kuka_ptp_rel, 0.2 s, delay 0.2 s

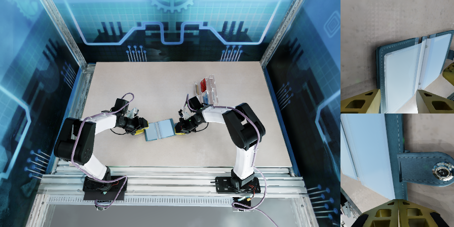R joints 30 111 58 -21 -40 26, 260 -27 19, -14 66 -73, 13 -72 -68, 0. L joints -13 93 42 -19 36 -34, 273 143 36, 12 -62 -77, 21 -75 63, 37. Camera -159 -6 953, 50 1 -87, 1 -100 -1

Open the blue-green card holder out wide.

R: PTP_REL {A1 0.08, A2 0.42, A3 -0.21, A4 0.67, A5 0.03, A6 0.09}
L: PTP_REL {A1 -0.15, A2 0.47, A3 -0.43, A4 0.92, A5 -0.17, A6 -0.10}
L: GRIP(35.7)
